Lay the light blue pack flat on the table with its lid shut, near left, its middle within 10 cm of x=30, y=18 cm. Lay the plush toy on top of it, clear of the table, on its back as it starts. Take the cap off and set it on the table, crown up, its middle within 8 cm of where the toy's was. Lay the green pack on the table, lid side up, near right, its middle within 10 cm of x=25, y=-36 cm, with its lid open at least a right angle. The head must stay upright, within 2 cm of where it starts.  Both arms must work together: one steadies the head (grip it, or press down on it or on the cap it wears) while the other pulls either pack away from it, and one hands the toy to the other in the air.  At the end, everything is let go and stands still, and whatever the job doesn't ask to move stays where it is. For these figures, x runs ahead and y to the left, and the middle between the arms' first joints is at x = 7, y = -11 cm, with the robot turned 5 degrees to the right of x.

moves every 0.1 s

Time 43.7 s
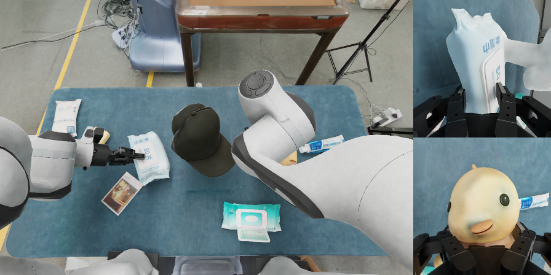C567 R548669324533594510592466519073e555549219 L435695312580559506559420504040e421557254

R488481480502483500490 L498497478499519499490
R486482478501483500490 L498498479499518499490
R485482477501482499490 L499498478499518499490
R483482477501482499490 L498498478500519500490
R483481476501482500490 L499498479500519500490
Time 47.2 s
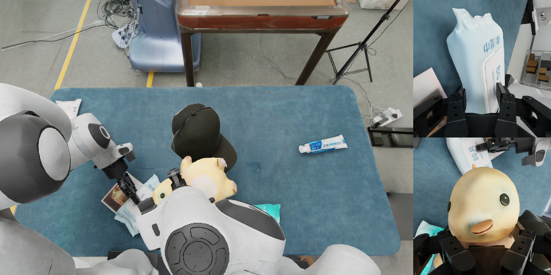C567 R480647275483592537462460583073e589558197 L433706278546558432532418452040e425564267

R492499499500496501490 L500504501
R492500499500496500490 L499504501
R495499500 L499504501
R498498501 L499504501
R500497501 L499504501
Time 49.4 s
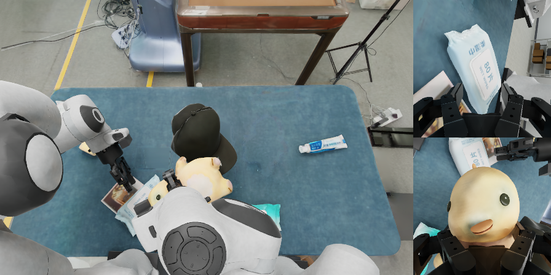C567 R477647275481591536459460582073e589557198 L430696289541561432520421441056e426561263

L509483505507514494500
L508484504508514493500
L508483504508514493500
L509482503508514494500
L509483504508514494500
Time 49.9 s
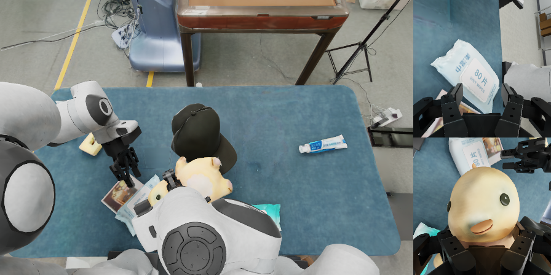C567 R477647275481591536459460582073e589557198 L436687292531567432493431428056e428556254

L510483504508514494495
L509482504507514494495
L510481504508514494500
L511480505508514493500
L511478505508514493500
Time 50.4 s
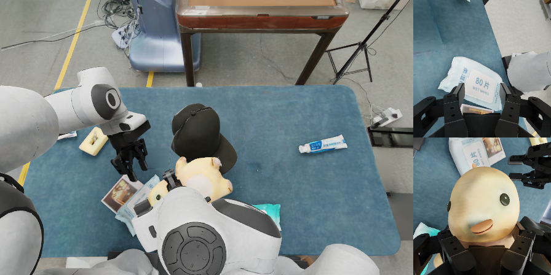C567 R477647275481591536459460582073e589557198 L442677295523573436465445424051e431552244

L511477505508514494500
L513476506508514494500
L515474506508514494500
L516472507508514493496
L517470508508514493500
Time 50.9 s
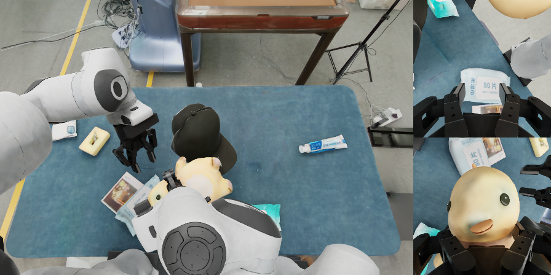C567 R477647275481591536459460582073e589557198 L450663298517580442439463430048e432550233

L519468507508513493495
L520467507508513493500
L521467505508513493500
L522467504508513494500
L525469502508514494500
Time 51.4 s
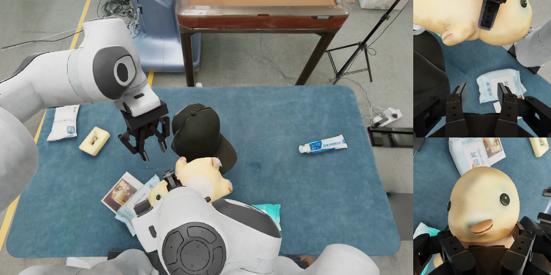C567 R477647275481591536459460582073e589557198 L461646302514586451419482444044e433549223

L526470500508514494500
L527471497508514494493
L528472495508514494493
L524478495507511495494
L520483496505509496500
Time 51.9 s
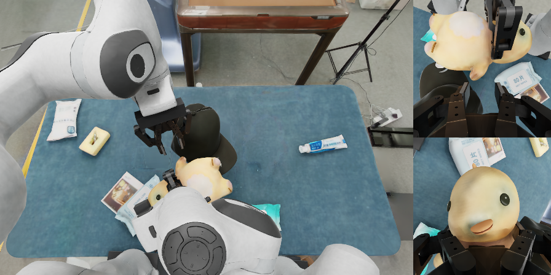C567 R477647275481591536459460582072e589557198 L475632300513591461407498464037e432549214

L508493498502505498500
L502498500
hold
hold
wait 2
L501509497502500500500
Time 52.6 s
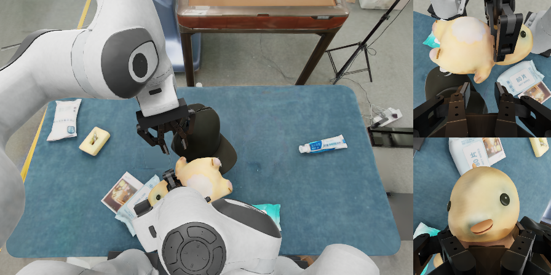C567 R477647275481591536459460582072e589557198 L477631300513591461406499467036e432549213

L503515493503501501500
L503514493
L503510494
L501509497502500500500
L501512495
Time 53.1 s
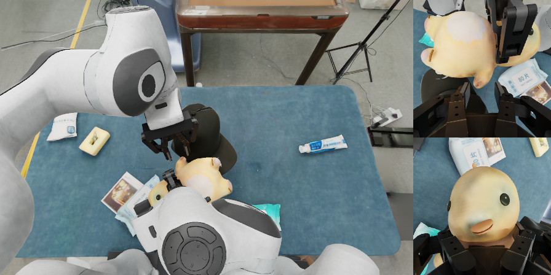C567 R477647275481591536459460582072e589557198 L478638297511593464405499468036e432549211

L502508496
L502504497
L502505498
L502508497
L502508497
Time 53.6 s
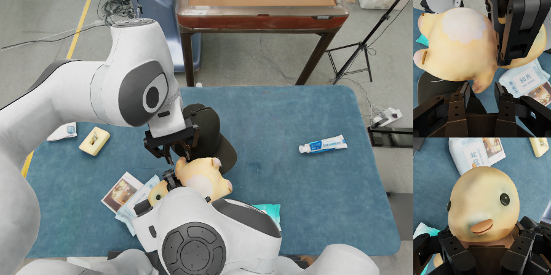C567 R477647275481591536459460582072e589557198 L478641296511593464405499468036e432549210

L501506497
L501503498
hold
L501500499500500500463
L501500499500500500463
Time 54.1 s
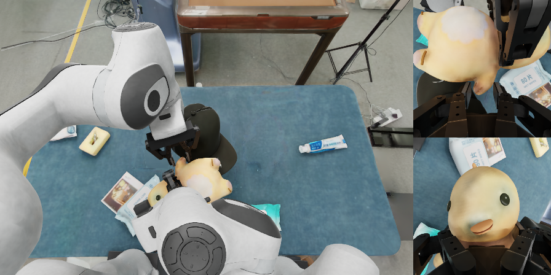C567 R477647275481592536459460582072e589557198 L479642295511593464405499468030e432549210

L500500499500500500467
L499500500500500500473
L499500500500500500475
L499500500500500500475
L499500500500500500475
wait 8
R500500501500500500514
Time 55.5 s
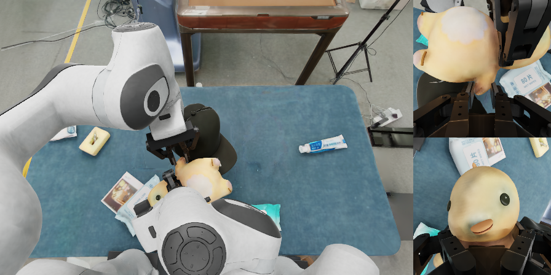C567 R477647275481591536459460582072e589557198 L479642295512593465405500468024e432549210

R500500501500500500513
R500500501500500500513
R500500500500500500507
hold
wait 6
R502490495
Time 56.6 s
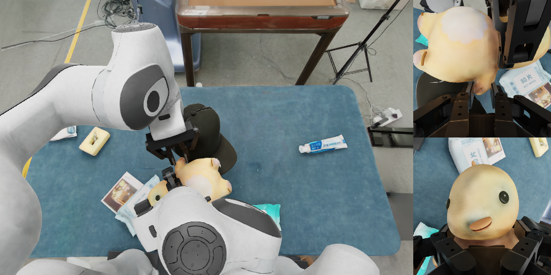C567 R477646275481591536459460582085e590558198 L478642295511593465405499468024e432549210

R504480492
R507469487
R508467486
R506477490
R513480493495505501500 L490503497500499499490
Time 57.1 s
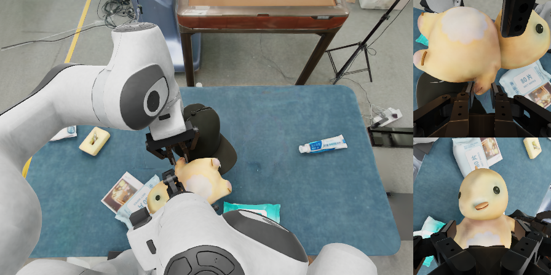C567 R481633270481592535460460583085e599564195 L478642295511593465405499468024e431549209

R520480495490510501500 L480506494499498499490
R517482497493507501500 L482506495
R513489499494506501500 L480507495500498499490
R512500500493508501500 L475508494500497499490
R517496502491509501500 L464511491499496498490
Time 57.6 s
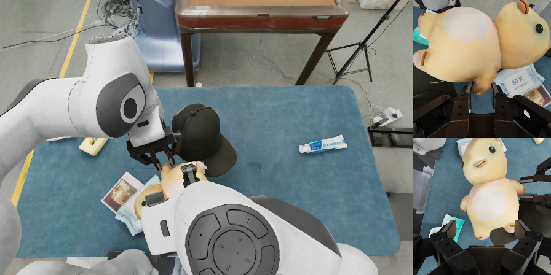C567 R489627269485596525475472593085e603567193 L466646292515592464407500463024e430550205

R517491502492509502495 L465514492499496498490
R517493500492508502495 L470516495500496499490
R516495501492508502500 L469518497500496499490
R509496501495505501500 L479511497
R508497501495505501500 L481512499501497499490
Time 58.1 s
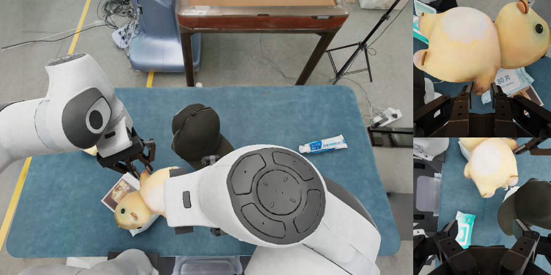C567 R497624269485598515488483598080e605569191 L452653290519591464410502457024e428551202

R510499501493507501500 L480517501501495500490
R515497503491509502500 L470525500501493500490
R509496503494505502500 L480517500500497500490
R506499502494505501500 L484516503501497501490
R508501502493507501500 L482520505501494501490
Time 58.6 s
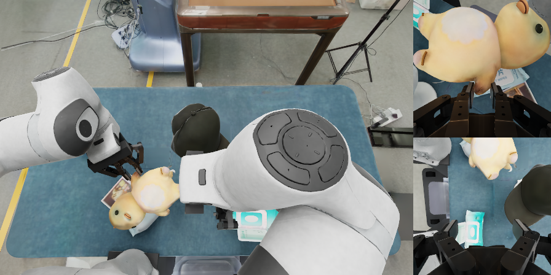C567 R502624270484599505501495600080e604569190 L441662291522592467414502449024e429550204

R511499505491508502500 L473528504501492501490
R507498504494504502500 L482520501500496500490
R506500504493504501500 L486517503501497501490
R506502505491507502500 L483521505501495501490
R509502507490508502500 L477528504501494501490
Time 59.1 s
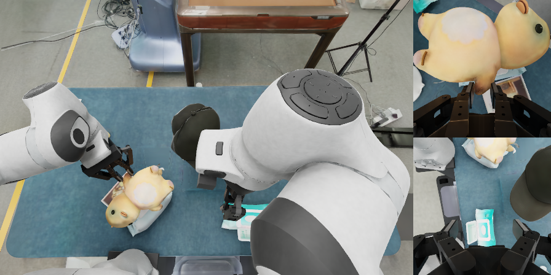C567 R507624273481598492513510599080e602567192 L431673292524593470420501440024e428549211

R510503508489509503495 L484532502501496500490
R510505508486510503495 L492532502
R509506512484510504495 L498528500
R508507513484510503500 L499521501
R506508512485509503500 L501512502
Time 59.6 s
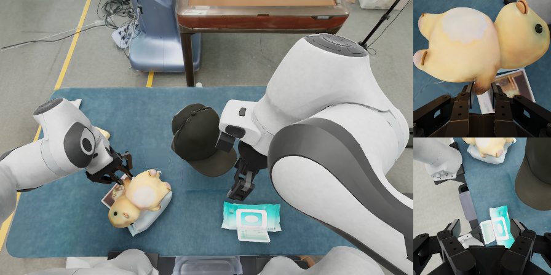C567 R512628277473592472529536589073e598562197 L427686292524593471422501438024e428549222

R506509512485509504500e490490520 L501511501
R506509513485510505500 L501509500
R506510513485510505500 L501504500
R505512513485510505500
R504513514485509505500
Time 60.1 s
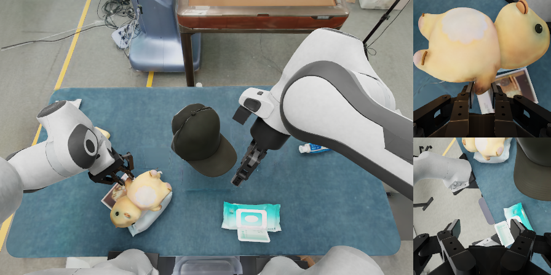C567 R516634283460579454541561568073e592557207 L427689293524593471422501438024e428549225

R505515514486510506494
R506516514487511506494
R507518513488512507494
R508520513488512507500
R507523513489513508500
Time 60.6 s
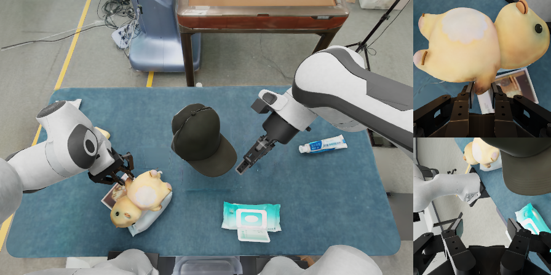C567 R520643289441562448545579542065e584554217 L428689292524593472422501438024e428549224

R507526513490513509500
R507527512493514509500
R508529511494515509500
R506526509495516510494
R505524508496516510494
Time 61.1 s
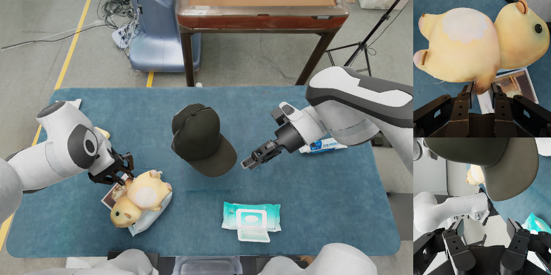C567 R524656294419543460539590519061e572552229 L428689292524593472422502438023e428549224

R503519507497515510494
R502517508498515510500e416505541
R501515507499515510500e427509538
R500516505498516510500e457512534
R501507504500511506500
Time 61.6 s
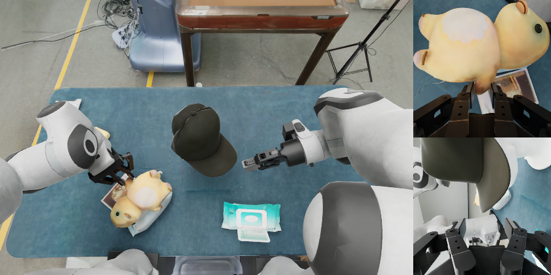C567 R525664296406527481526596506058e547555244 L428689292524593472422502438023e428549224

R501501504500510506500
R499504506500513508500
R499509503500517510495
R499509501501517510495
R498505504500516510495
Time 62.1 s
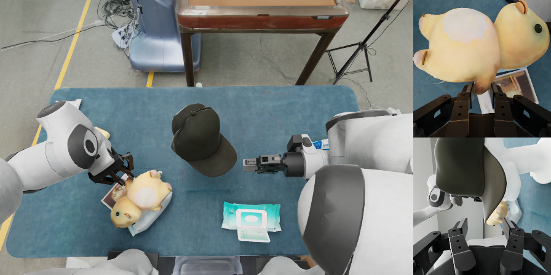C567 R524666298401511506511599501052e547557249 L428689292524593472422502438023e428549224

R500507504500516510500
R500508502500515508500e499509517
R499506503500513507500e501507513
R499502503501507503500
R501501502
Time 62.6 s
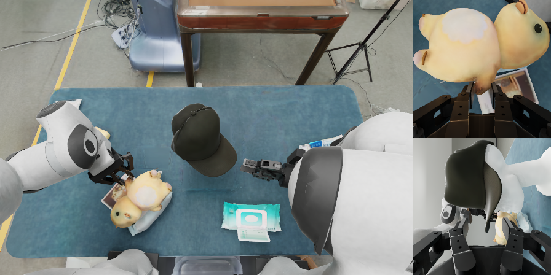C567 R524668299403499525499600500051e547560255 L428689292524593472422502438023e428549224

R501502502
hold
hold
hold
hold
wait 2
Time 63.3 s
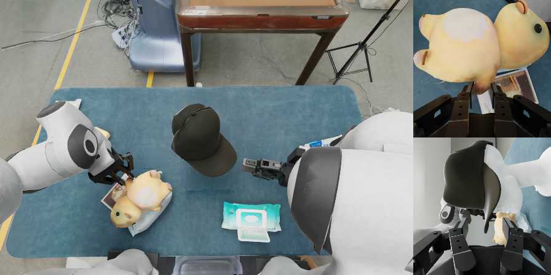C567 R524668299403500525500600500051e546560255 L428689292524593472422502438023e428549224

R494500501 L500500500500499500519
R487499503 L500500500500499500519
R479498504500501500492 L500500500500500500519
R477498505499501500492 L500500500499500500511
R480499504499501500488 L497491503
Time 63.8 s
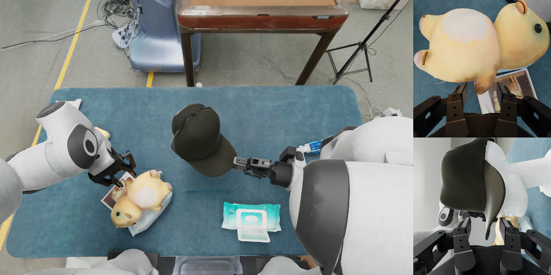C567 R516667300403500525500600500042e546558251 L428689293525593472422502437042e428549224

R483500505500501500493 L495481506
R485500505500501500489 L491469509
R485500503500500500494 L490466508
R491499502 L493479505
R497499501 L495483504500500501528
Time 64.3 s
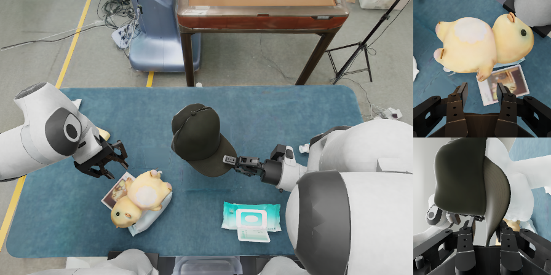C567 R510668302403500526500600500030e545557249 L424676297525593472422502437044e428549217

L496483503500500501528
L495477505500500501524
L494480504499500500515
L496490502499500500506
L497493501499501500515
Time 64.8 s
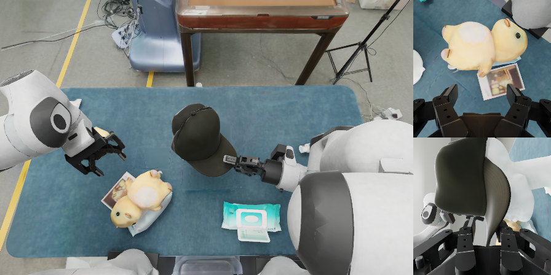C567 R510667302403500526500600500030e545557249 L423668299525593472422502437071e428549214

L497492502499501500515
L497491502500500500512
L497492501
L497493500
L497493500
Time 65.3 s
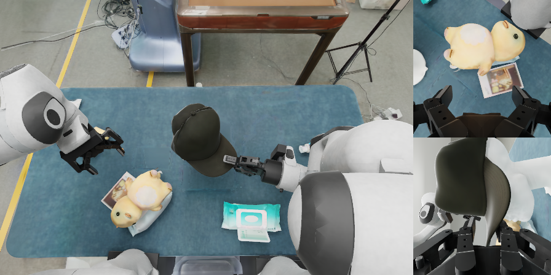C567 R510667302403500526500600500030e545557249 L422664300525593472422502437085e428549213

L497494501
R500500500500500500470 L498497500
R500500500500500500470
R500500500500500500474
R500500500500500500483
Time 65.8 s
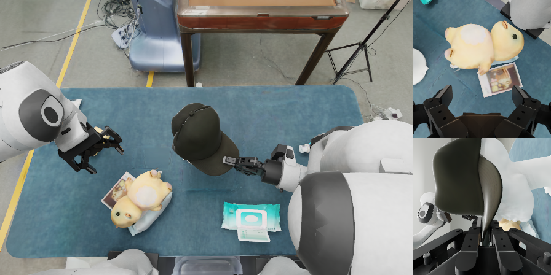C567 R510667302403500526500600500009e545557249 L422663300525593472422502437085e428549213

R500500500500500501491
R500500500500500501493
R500500500500500500493e504500500
R500501501500500500494e505499499
hold
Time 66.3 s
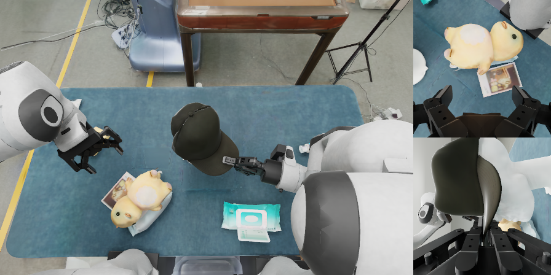C567 R510667302403500526500600500007e546557249 L422663300525593472422502437085e428549213

hold
hold
hold
hold
hold
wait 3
